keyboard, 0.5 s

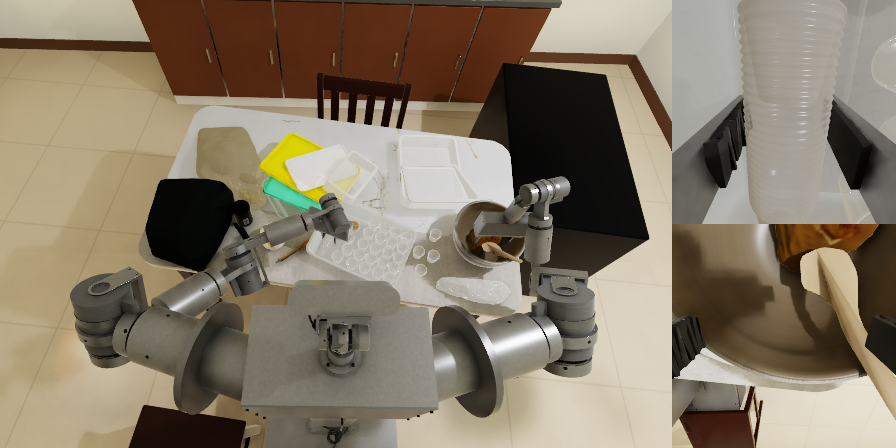R 558 1211 607, 0 100 0, 100 0 -1, 96. L 8 1356 688, 3 100 6, 92 0 -40, 43. Camera 1382, 2 87 48, 100 -2 0

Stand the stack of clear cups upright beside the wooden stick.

L> d1 r9 s1 x8
